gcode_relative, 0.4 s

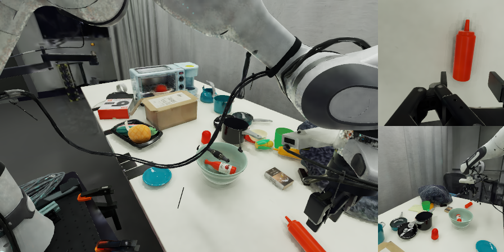R 570 -376 111, -5 1 -100, 98 -20 -5, 58. Camera 212 -412 470, 47 72 -50, 84 -55 0

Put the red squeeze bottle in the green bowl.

G91 G1 X-0.1 Y-1.6 Z-10.1 A-0.5 B-0.3 C-0.9 S57.9
